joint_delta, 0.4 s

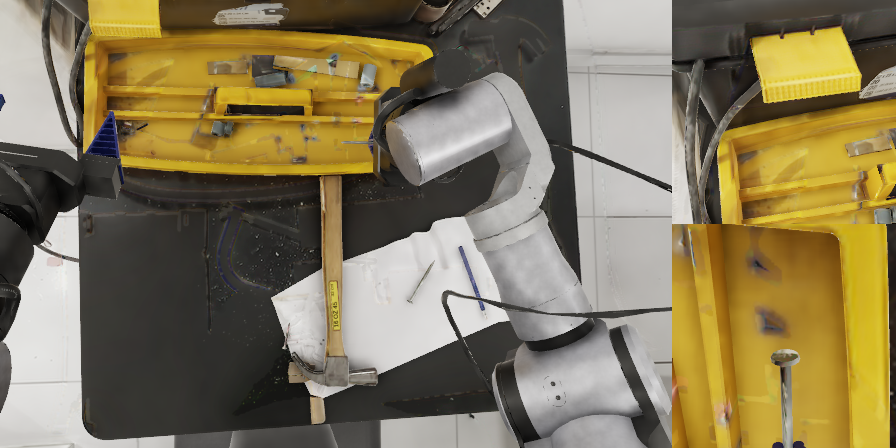R joints -47 -20 24 -66 -33 80 25, 466 -141 69, 16 4 -99, -99 -2 -16, 6. L joints -9 8 7 -138 14 83 91, 444 214 286, 82 -13 -56, -14 -99 2, 103. Camera 302 4 847, 6 -11 -99, 0 -99 11

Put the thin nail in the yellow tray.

R468537501645508412476513
